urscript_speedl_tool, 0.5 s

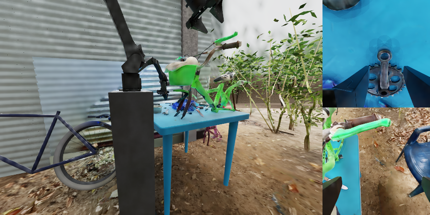R 220 -253 516, 73 65 22, 29 0 -96, 86. L 53 138 1194, 19 98 -7, 31 1 95, 38. Camera 205, 0 19 98, 100 0 0

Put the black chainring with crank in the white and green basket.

speedl(in_tool([0.000, 0.000, 0.000, 0.00, 0.00, 0.00]), a=5) # right
rq_move(1) # right
speedl(in_tool([0.003, 0.003, 0.034, 0.01, 0.01, -0.02]), a=5) # left
rq_move(142) # left
